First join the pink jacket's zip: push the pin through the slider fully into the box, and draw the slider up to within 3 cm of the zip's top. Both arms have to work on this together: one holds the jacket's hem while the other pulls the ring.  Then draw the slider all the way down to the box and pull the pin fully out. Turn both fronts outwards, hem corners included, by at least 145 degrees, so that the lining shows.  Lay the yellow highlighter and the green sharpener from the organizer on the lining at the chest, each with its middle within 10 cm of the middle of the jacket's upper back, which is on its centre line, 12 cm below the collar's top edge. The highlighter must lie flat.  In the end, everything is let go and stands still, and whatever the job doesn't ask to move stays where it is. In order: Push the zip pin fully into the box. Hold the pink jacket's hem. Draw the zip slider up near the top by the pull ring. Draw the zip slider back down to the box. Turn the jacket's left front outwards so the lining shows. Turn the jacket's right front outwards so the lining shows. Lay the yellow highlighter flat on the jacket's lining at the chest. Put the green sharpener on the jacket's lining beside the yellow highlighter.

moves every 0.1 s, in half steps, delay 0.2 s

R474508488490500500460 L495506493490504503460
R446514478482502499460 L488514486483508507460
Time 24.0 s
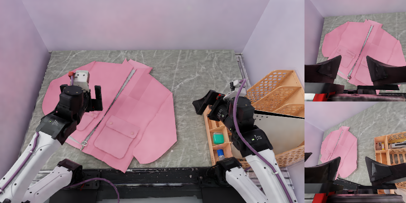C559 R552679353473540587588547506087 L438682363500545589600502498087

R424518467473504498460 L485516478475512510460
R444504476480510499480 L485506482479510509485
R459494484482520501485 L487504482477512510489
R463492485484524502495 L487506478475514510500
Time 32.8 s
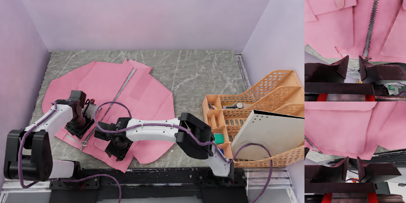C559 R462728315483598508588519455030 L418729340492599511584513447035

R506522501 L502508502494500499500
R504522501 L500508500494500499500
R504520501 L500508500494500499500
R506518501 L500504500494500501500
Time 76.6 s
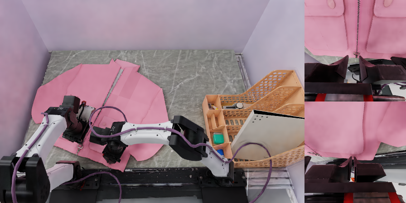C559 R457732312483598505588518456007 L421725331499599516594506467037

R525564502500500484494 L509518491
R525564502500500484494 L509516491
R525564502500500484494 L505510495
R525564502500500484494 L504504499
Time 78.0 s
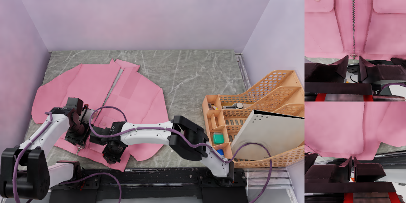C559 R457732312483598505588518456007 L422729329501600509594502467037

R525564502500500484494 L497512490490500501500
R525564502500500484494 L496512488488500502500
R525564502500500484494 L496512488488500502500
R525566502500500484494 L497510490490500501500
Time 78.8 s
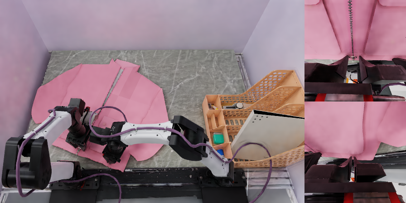C559 R457732312483598505588518456007 L422732327500600501594500467037

R525564502500500484494 L497504494496500501463
R525564502500500484494 L495504495496500503475
R525564502500500484494 L495504495496500503476
R525564502500500484494 L495504495496500503476
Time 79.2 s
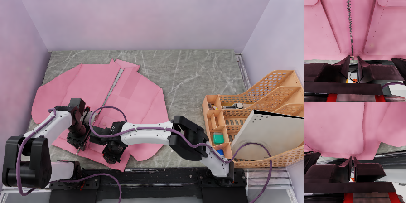C559 R457732312483598505588518456007 L423732327501600500594499467025

R525564502500500484494 L495504495
R525566502500500484494 L495504495
R525566502500500484494 L495504495
R525566502500500484494 L495504495
R525564502500500484494 L495504495
R525564502500500484494 L495504495
R525566502500500484494 L495504495
R525566502500500484494 L495504495
R525564502500500484494 L495502495
R525566502500500484494 L495498495512500498490
R525566502500500484494 L495492495527500492490
R525564502500500484494 L497486494543500487490
R525566502500500484494 L499482494548502483490
R525564502500500484494 L499486492530504487490
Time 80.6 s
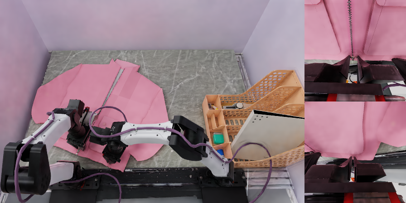C559 R457732312483598505588518456007 L423731327503599512595501468025

R525566502500500484494 L498494484513506492490
R525564502500500484494 L495500483500506498490
R525564502500500484494 L495502479496506499490
R525564502500500484494 L492502475494504501490
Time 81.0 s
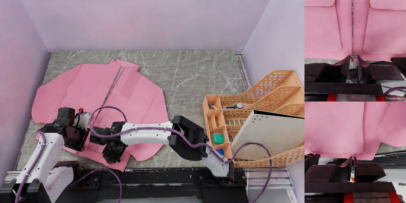C559 R457732312483598505588518456007 L423730327509596528595501468025

R525564502500500484494 L491502469492502501490
R525564502500500484494 L491504469492502501490
R525564502500500484494 L492502473492502501490
R525566502500500484494 L492504473490502503490
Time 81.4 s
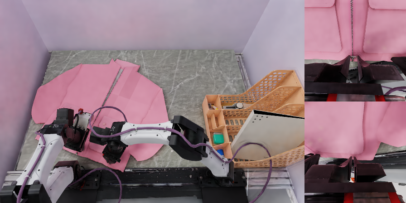C559 R457732312483598505588518456007 L423729327510595530595500468025

R525566502500500484494 L490504475490502503490
R525564502500500484494 L490504475490502503490
R525564502500500484494 L490504475490502503490
R525564502500500484494 L492504475490502503490
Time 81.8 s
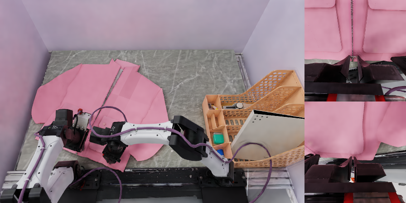C559 R457732312483598505588518456007 L423729327510595531595500468025

R525566502500500484494 L493504481492502503490
R525564502500500484494 L496502484494502503490
R525564502500500484494 L496504484492500501490
R525566502500500484494 L496504484492498503490
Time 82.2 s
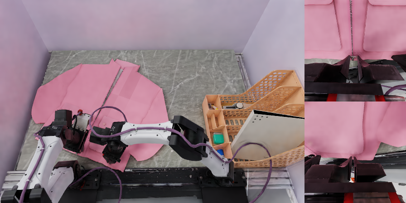C559 R457732312483598505588518456007 L422729326511595530594500466025

R525566502500500484494 L496504486492498503490
R525564502500500484494 L496504486492498503490
R525564502500500484494 L496504486492498503490
R525564502500500484494 L497502492492498503514
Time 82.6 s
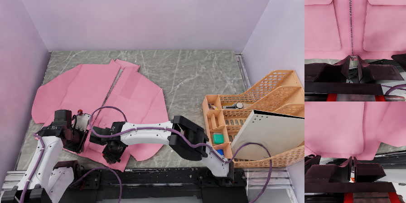C559 R457732312483598505588518456007 L422729326511595530594500466025

R525564502500500484494 L498500498492498503512
R525566502500500484494 L498500498494498503512
R525564502500500484494 L504494516
R525564502500500484494 L502466516504500499500
R525564502500500484494 L496436517503500504500
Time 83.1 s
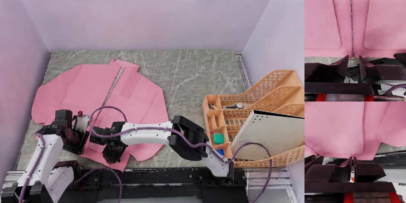C559 R457732312483598505588518456007 L421730324508597525594500467036

R525564502500500484494 L477436520500498514500
R525564502500500484494 L461452522498496525500
R525564502500500484494 L469474533505498519500
R525566502500500484494 L469484549513498520500
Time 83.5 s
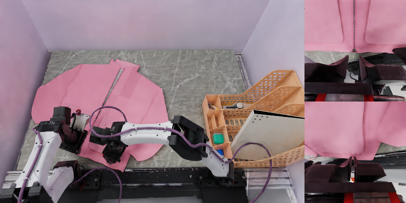C559 R457732312483598505588518456007 L418724320502599516595504468037

R525564502500500484494 L471484563521500521500
R525564502500500484494 L476484570525500516500
R525564502500500484494 L485492573528500510500
R525564502500500484494 L493498576531502503500
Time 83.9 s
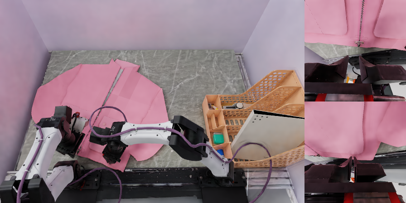C559 R457732312483598505588518456007 L413724317491599507594511468037

R525566502500500484494 L500500577535502501500
R525564502500500484494 L503504574532504499500
R525564502500500484494 L506510568530502497500
R525566502500500484494 L508512568530502496500
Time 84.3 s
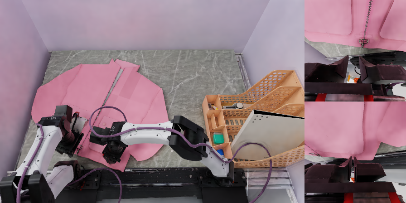C559 R457732312483598505588518456007 L412725318487599508594514468037

R525564502500500484494 L508510566530502496500
R525564502500500484494 L508504568530502496500
R525566502500500484494 L508500568530502496500
R525564502500500484494 L508496568530502496500
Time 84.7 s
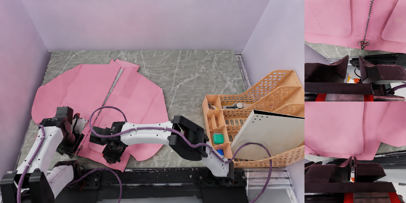C559 R457732312483598505588518456007 L411727318487599508594515468037

R525564502500500484494 L508496566530502496500
R525566502500500484494 L508496566530502496500
R525564502500500484494 L508496566530502496500
R525564502500500484494 L507496562528502496500
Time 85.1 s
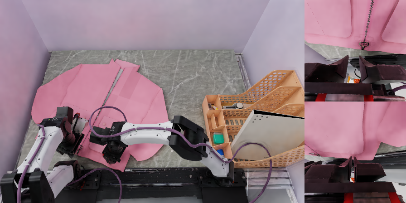C559 R457732312483598505588518456007 L411728319487599509594515468037

R525564502500500484494 L506496554524502496500
R525564502500500484494 L507496544520502497500
R525564502500500484494 L503496534514502498500
R525564502500500484494 L502496524510500499500
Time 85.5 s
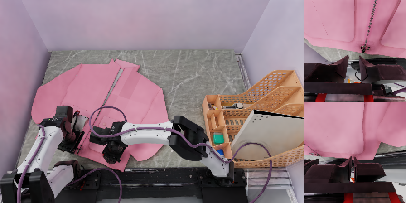C559 R457732312483598505588518456007 L412728323488598515594516469037

R525564502500500484494 L502496516
R525564502500500484494 L501496510
R525564502500500484494 L501496504
R525566502500500484494 L500496502
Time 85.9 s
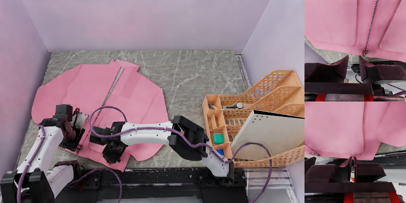C559 R457732312483598505588518456007 L412728326489597520594517470037

R525566502500500484494 L498496502
R525564502500500484494 L498496500
R525564502500500484494 L500496500
R525566502500500484494
R525564502500500484494
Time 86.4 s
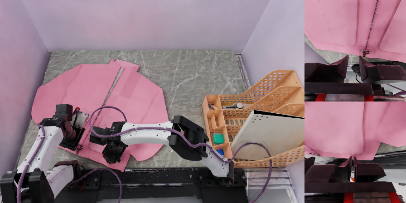C559 R457732312483598505588518456007 L412727327489597520594517470037

R525566502500500484494
R525564502500500484494
R525564502500500484494
R525564502500500484494
R525564502500500484494
R525564502500500484494
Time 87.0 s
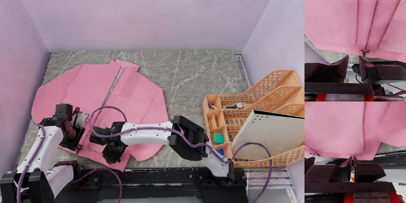C559 R457732312483598505588518456007 L412727326489597520594517470037

R525564502500500484494
R525564502500500484494
R525564502500500484494 L504506501494500499500
R525566502500500484494 L509514505488500498500
R525564502500500484494 L508518499484500498500
R525564502500500484494 L505522493484498498500
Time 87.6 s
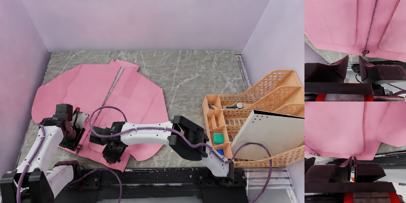C559 R457732312483598505588518456007 L413728326489598518594516469037

R525566502500500484494 L501514496492498499500
R525566502500500484494 L500512498494498499500
R525564502500500484494 L499514496492498499500
R525566502500500484494 L501514494490498500500
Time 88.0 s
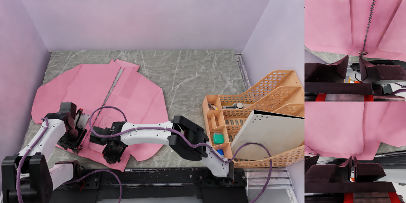C559 R457732312483598505588518456007 L413730325490599508594512467037

R525564502500500484494 L501512494492498499500
R525564502500500484494 L503510491494498499500
R525564502500500484494 L503510491
R525564502500500484494 L503508491
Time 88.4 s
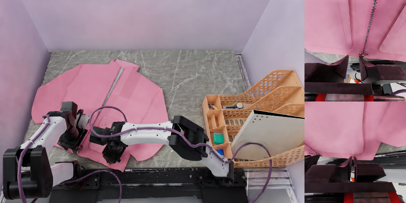C559 R457732312483598505588518456007 L413732324489599504594511467037

R525564502500500484494 L503506491
R525566502500500484494 L503506491
R525566502500500484494 L503506491
R525564502500500484494 L503506491
R525564502500500484494 L503506491
R525564502500500484494 L503506491
R525566502500500484494 L503506491
R525566502500500484494 L503506493
R525566502500500484494 L503506493
R525564502500500484494 L503506493
R525564502500500484494 L503506493
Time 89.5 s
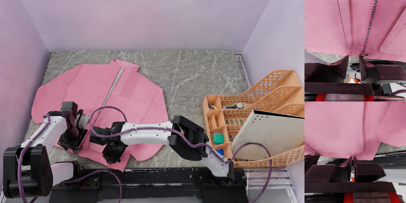C559 R457732312483598505588518456007 L413732324489599503594511468037

R525564502500500484494 L503506493
R525564502500500484494 L501504496
R525564502500500484494 L500502500
R525564502500500484494 L500502500498500498464
R525564502500500484494 L500502498498500498464
R525566504500500484494 L500502500500500498474
R525566502500500484494 L504504497499500496479
R525564502500500484494 L504504497497502494479
